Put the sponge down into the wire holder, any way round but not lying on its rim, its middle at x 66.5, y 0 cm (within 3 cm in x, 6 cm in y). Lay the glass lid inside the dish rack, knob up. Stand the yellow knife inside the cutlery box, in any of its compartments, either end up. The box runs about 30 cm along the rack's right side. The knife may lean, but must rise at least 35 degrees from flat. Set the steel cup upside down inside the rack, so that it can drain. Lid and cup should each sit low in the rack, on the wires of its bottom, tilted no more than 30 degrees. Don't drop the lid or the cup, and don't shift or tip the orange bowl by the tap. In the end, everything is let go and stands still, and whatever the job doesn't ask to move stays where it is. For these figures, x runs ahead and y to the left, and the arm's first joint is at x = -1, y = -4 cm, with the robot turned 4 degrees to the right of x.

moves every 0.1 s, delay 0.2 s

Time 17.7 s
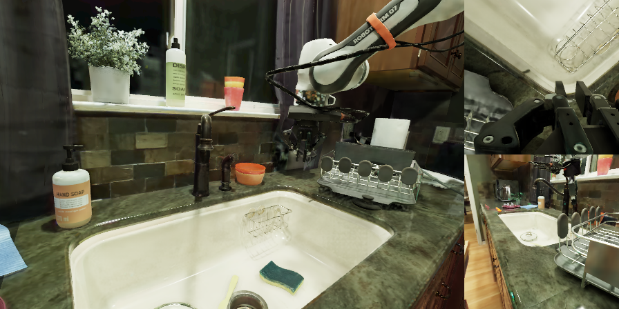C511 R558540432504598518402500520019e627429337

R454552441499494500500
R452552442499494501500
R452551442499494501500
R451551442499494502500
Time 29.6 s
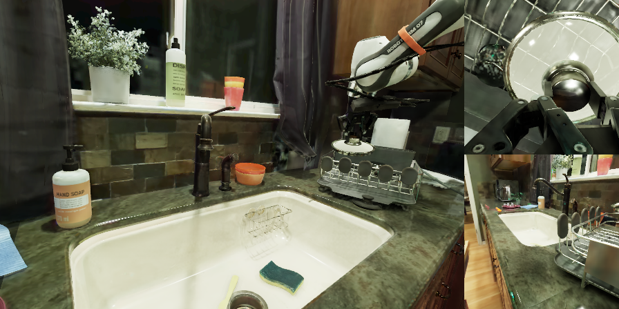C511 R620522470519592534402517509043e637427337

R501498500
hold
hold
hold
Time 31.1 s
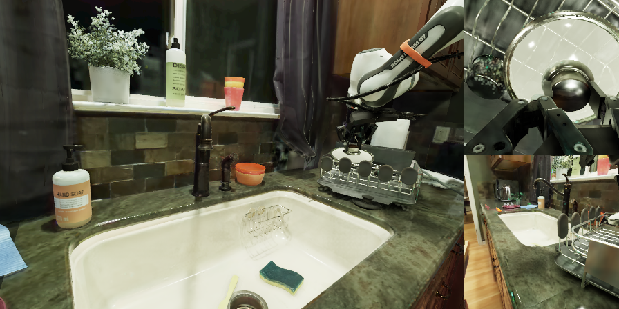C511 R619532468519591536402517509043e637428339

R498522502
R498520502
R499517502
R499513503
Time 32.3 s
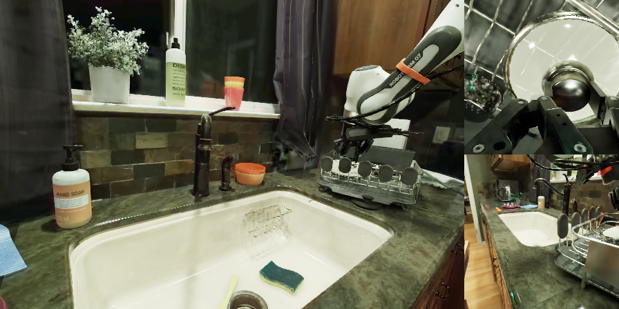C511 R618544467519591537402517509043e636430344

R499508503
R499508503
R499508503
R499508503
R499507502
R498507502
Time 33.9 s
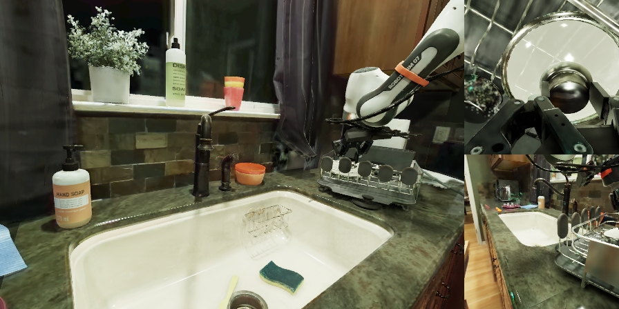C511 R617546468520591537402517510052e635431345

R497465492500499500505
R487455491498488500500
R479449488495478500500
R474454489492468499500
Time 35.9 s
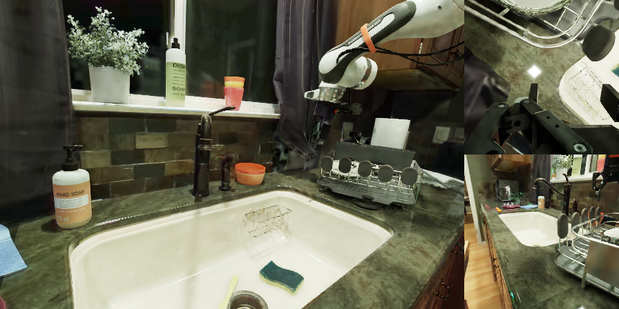C511 R580534463489599505493505400069e632436353

R483526455499456492500
R485530450500456491500
R485531449501456491500
R485532449502456492500
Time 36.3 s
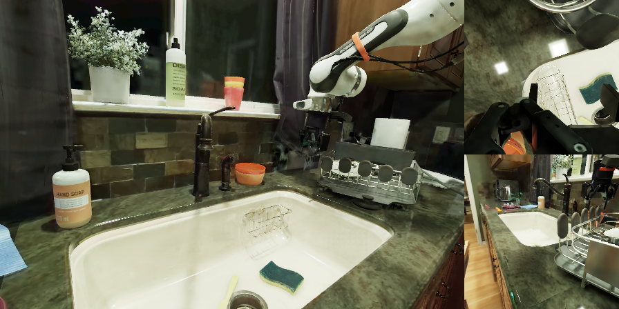C511 R573544453495600499535501406069e630437354

R486532450502456492500
R487532450502456492500
R487532451502457492500
R487532452503457493500
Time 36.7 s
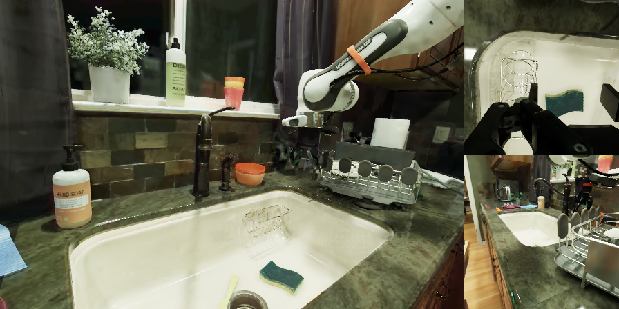C511 R567556440504600499567497426069e627437353

R487533453503457493500
R488533453504457493500
R488533453505457493500
R488534454506457494500
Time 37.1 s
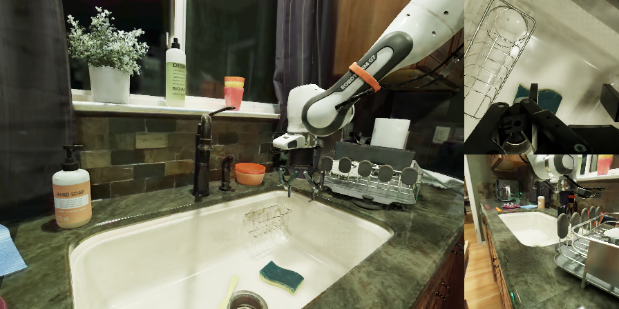C511 R561571424512599506593491465069e622438352

R488534455507457495500
R489534456509458496500
R490535458511459497500
R491534460514461499500
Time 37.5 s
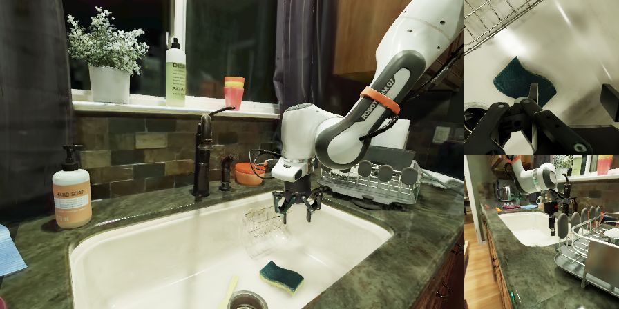C511 R555585410513598518599486507069e617440352

R491532463515464501500
R495519475511475502500
R495514481509480502500
R493510486509482503500
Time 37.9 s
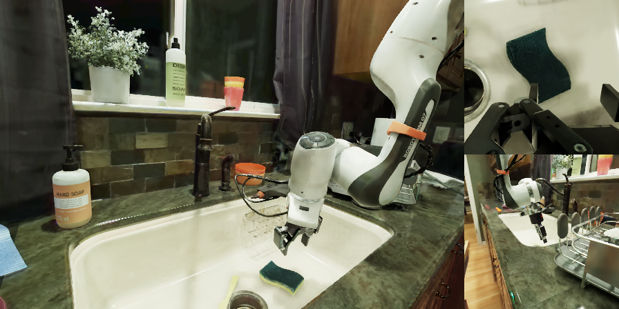C511 R551598397503594534588481544069e609444351

R494503494508487503500
R495497499505493502500
R495492505503497501500
R494489509503499501500
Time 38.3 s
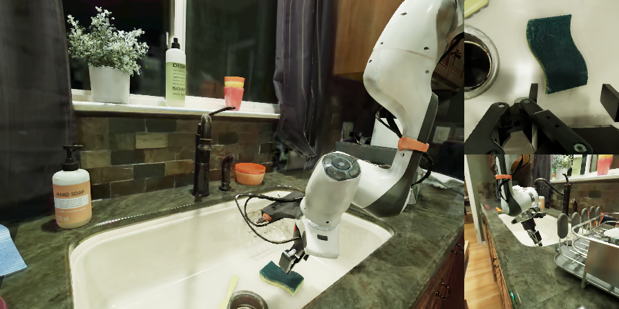C511 R551605390495591540579479557069e604447350

R495488510503499502500
R495488510
R497489508
R498490505
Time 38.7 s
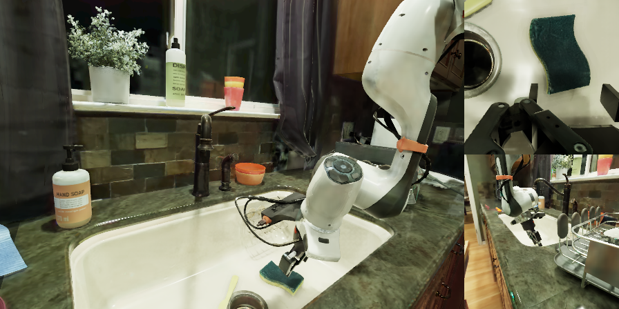C511 R550605390494591541578479558069e603447350

R499492502
R501494500
R502497499
R503499497
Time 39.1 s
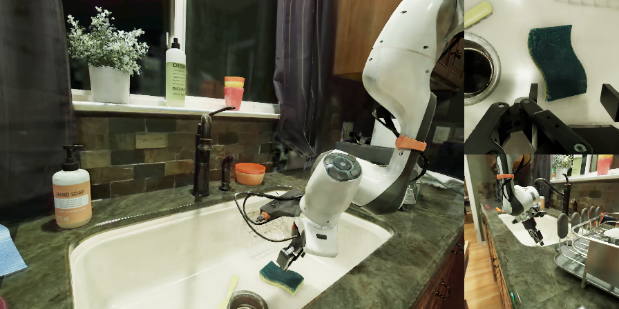C511 R549603392493590543578479558069e604446350

R504500497
R503500497
R502500498
hold
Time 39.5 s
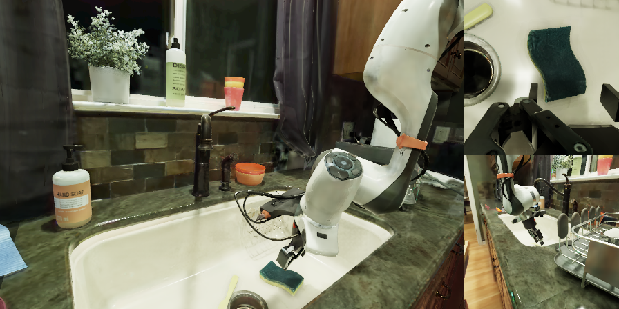C511 R549602392493590543578479558069e604446350

hold
hold
hold
R501507504498497502518
R502514508496493505518
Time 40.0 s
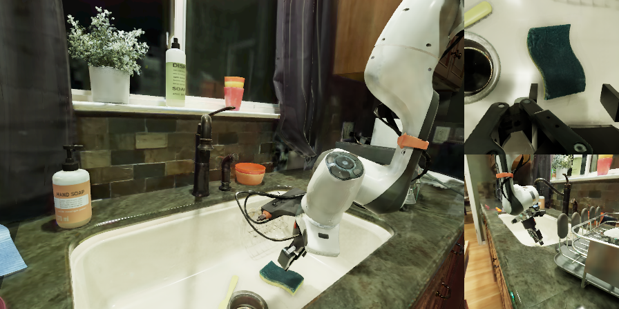C511 R549602392493590543578479558069e604446350

R505524514493488508516
R506533520491485510507
R505543523489485511500
R500548521489487510500
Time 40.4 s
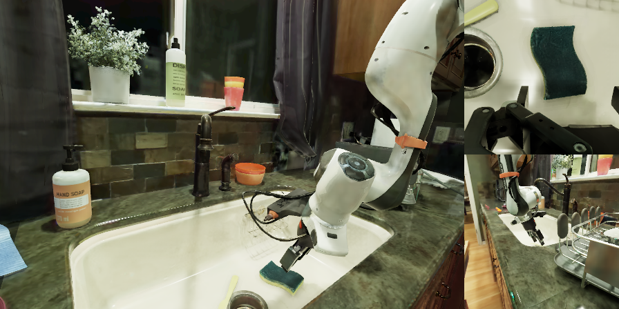C511 R551603393485590540574484566088e606447353

R493543515490491508500
R487539508492494506500
R483534503494496505500
R482529501496497505500e509535527
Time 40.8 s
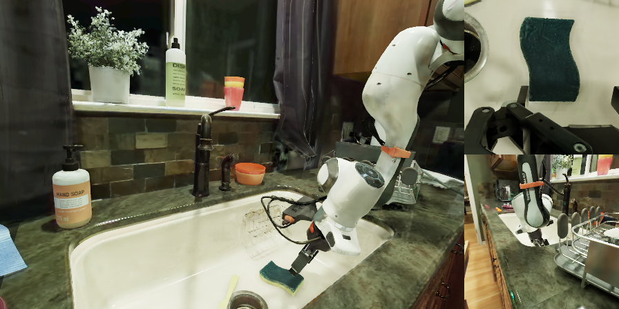C511 R556612399473591530565494576088e613456366

R484524501497498504500e509530523
R487521503498499503500
R490520506
R491520506
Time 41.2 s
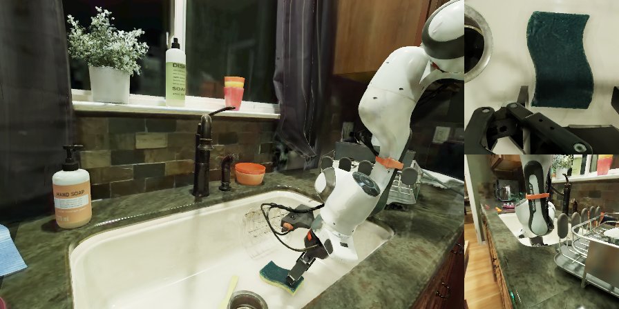C511 R554618398470592526563499578088e615462372

R490520506
R491520506e508524516
R491518506e510522515
R492516506
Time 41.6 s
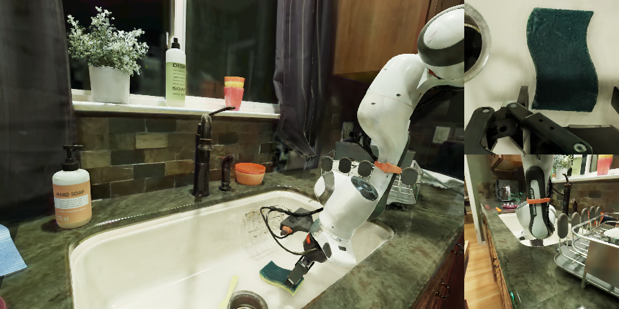C511 R553621398469592525563500578088e616465374

R494513506
R493511506
R492509505
R492509505
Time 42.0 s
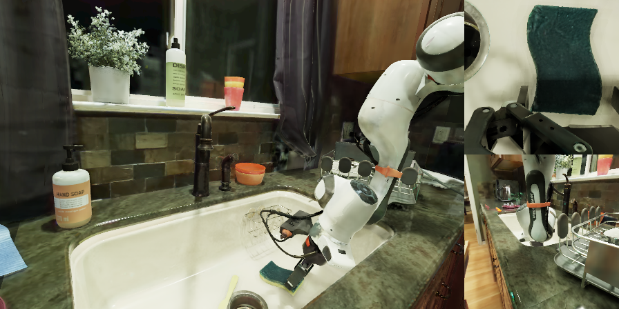C511 R553623399469592525562500578088e618468376

R494509503
R497507502
R499505501
hold
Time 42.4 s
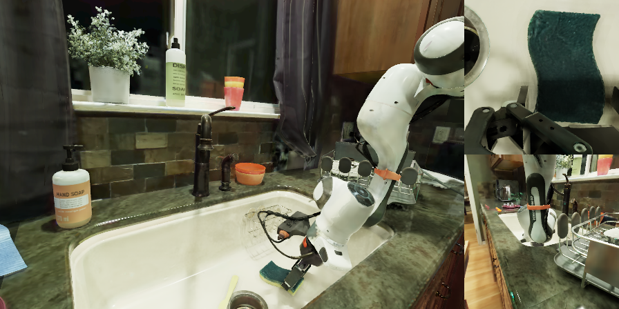C511 R551625400468591526562500578088e618470377

hold
R500498500
R500497500
R501497500
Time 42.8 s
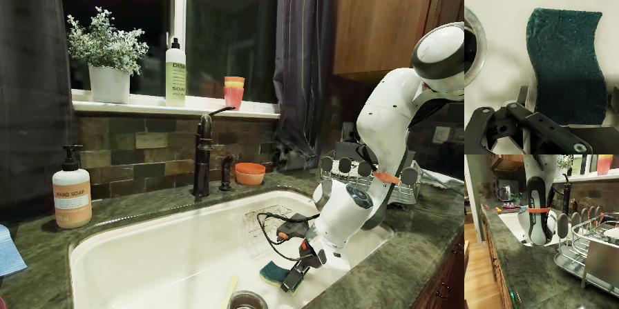C511 R551626400468591525563500578088e619471378

R501498500
R501498500
R501498500
R501498500
R501498500
R501498500500500500460
R501498500500500500460
R501498500500500500460
R501498500500500500460
R501498499500500500460
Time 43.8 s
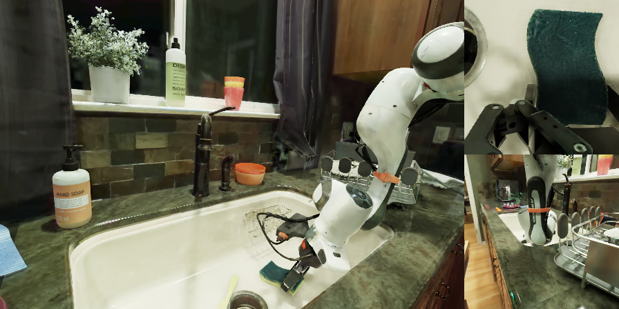C511 R551626400468591525562500578072e619471378

R502500497500500500460
R502500497500500500460
R502500498500500500460
hold
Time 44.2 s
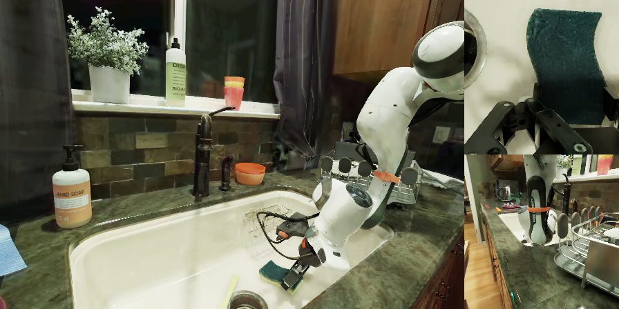C511 R551625400468591526562500578063e619471378

hold
hold
hold
R500488498503505495490
R500476496506510491490
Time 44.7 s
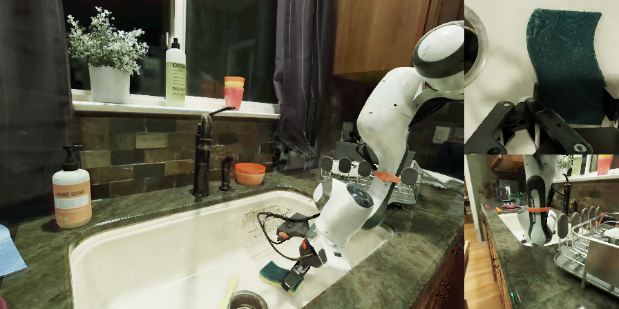C511 R551625400468591525562500578063e618470378

R498462498506520490490
R495451499505528492490
R495448504502534498490
R499452508499537502490
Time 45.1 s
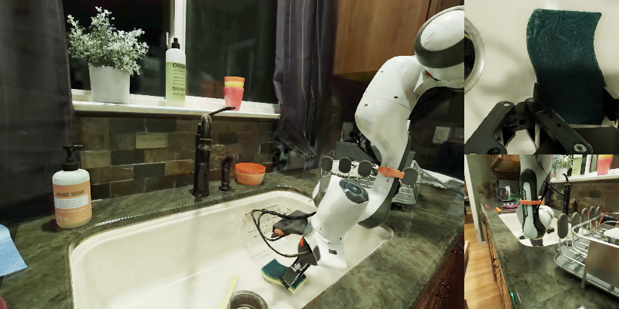C511 R551621399478593530573495568063e613464372

R505459512496539506490
R507466513494540508490
R505470512494541510490
R502471511493541511490
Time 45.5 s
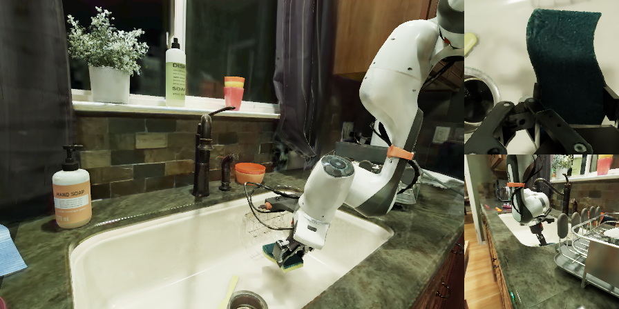C511 R549609400487593535591497541063e610453362

R499470509493541511490
R497469509493541512490
R496468509493541512490
R496468509493541511490
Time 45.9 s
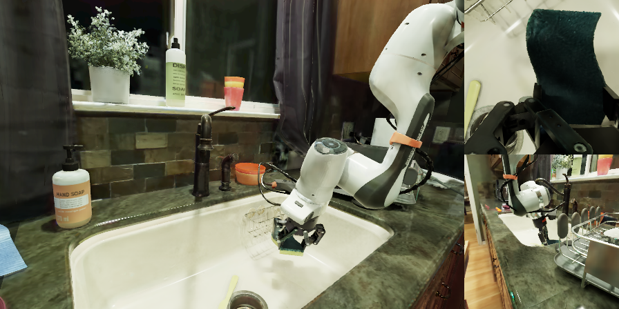C511 R550599404492594532599510495063e614447359

R496468509493541511490
R496468509493541511490
R496468510493541512490
R496468512493540512490
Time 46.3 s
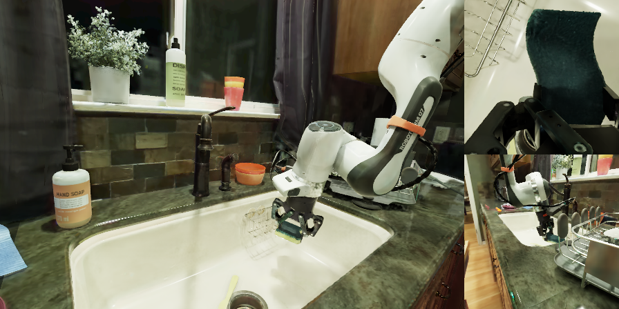C511 R549590406493596527586520453063e619442356

R494469514493540513490
R493470515493540514490
R491471517494540516490
R489472518494539517490e504492489
